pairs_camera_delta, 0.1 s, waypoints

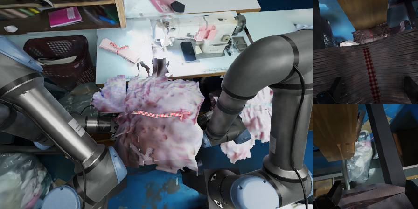R 121 161 831, -83 47 29, 26 80 -54, 88. L -119 107 773, 90 9 43, 1 -98 19, 87. Camera 792, 3 -38 -92

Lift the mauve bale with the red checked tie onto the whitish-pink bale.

R: position x=+2 y=-11 z=-9 rotation rx=+0.0 ry=-0.4 rz=-0.6 | L: position x=+2 y=-10 z=-8 rotation rx=+0.3 ry=-0.1 rz=+0.0 grip=+1
